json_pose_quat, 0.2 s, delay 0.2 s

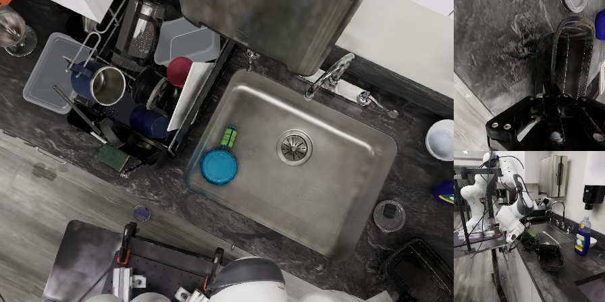R 245 -621 66, 53 -36 -77, 62 -44 64, 8. Camera 307 -116 1304, 14 4 -99, 28 -96 0
{"arm": {"position": [0.245, -0.621, 0.066], "rotation": [0.301, 0.834, 0.433, 0.162], "gripper": 0.008}}

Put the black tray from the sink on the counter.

{"arm": {"position": [0.245, -0.632, 0.052], "rotation": [0.311, 0.826, 0.441, 0.162], "gripper": 0.032}}
